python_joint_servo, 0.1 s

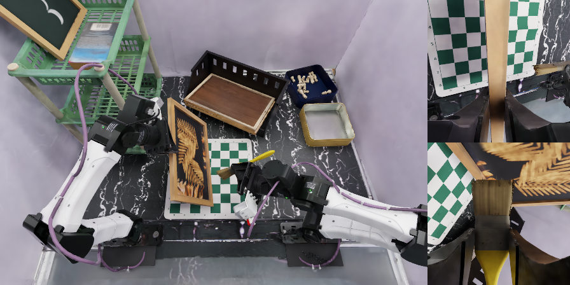R joints 63 46 32 -19 -5 -95, 156 -51 179, 32 78 -53, 15 51 85, 37. L joints -27 68 80 -68 10 -35, 204 147 256, 43 -40 -81, 0 -90 44, 14. Camera -183 15 948, 50 1 -86, -1 -100 -2
right.servo_j([1.093, 0.796, 0.551, -0.328, -0.082, -1.652])
right.gripper.move(0.037)
left.servo_j([-0.467, 1.188, 1.388, -1.181, 0.177, -0.619])
left.gripper.move(0.014)

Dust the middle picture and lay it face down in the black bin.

right.servo_j([1.265, 0.946, 0.673, -0.236, 0.165, -1.579])
right.gripper.move(0.000)
left.servo_j([-0.461, 1.247, 1.356, -1.199, 0.234, -0.648])
left.gripper.move(0.000)
